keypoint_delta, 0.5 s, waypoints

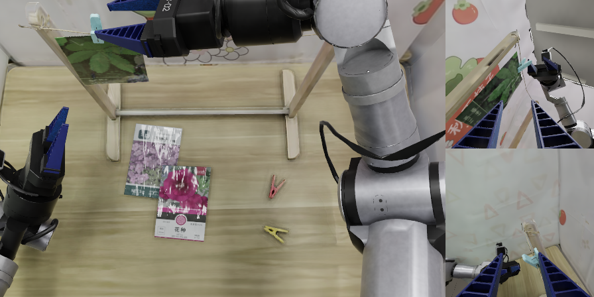R -141 457 264, -98 21 8, 15 34 93, 49. L -258 634 187, 45 -68 58, 25 -53 -81, 41. Camera 954, 0 98 21, 100 0 0

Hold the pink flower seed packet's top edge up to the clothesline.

R540573416504531525513517510 L527548446541582560508602538
